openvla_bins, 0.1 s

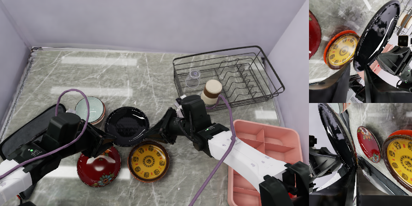R -19 99 736, -79 0 61, 47 64 60, 5. L -144 118 708, 46 -12 88, 47 -81 -35, 27. Camera 827, 2 -49 -87

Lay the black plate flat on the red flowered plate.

128 128 128 128 128 128 0 128 128 128 128 128 128 82
